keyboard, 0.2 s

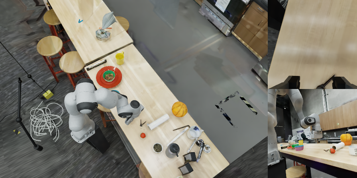R 5 1586 531, -2 100 -3, 68 3 74, 44. Camera 1684, 0 89 45, 100 0 0

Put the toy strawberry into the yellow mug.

> d15 f1 s25 q1 x1
